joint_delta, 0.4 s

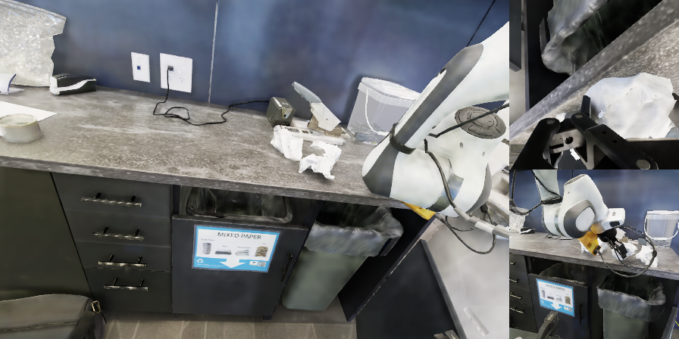R joints 3 32 -14 -138 25 209 21, 576 -220 61, 52 -39 -76, 75 63 20, 74. Camera 121 341 391, 81 -25 -53, -18 -97 18

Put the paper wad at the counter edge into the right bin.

R346407540379207552451461
